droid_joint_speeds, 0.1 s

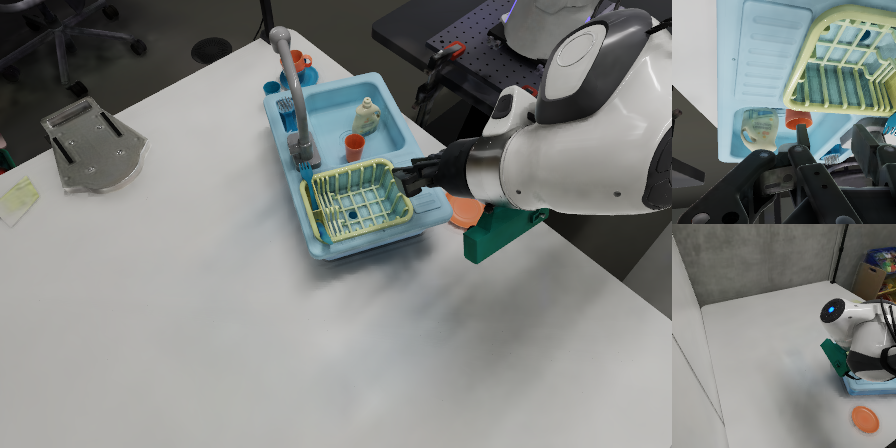R joints 64 38 -43 -121 -13 128 136, 499 60 186, -7 -66 -75, 98 -19 7, 37. Camera 818 228 657, -32 -33 -89, -73 68 1

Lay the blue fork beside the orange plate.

[-0.71, 0.16, 0.11, 0.37, 0.40, 0.11, -0.44, 0.58]
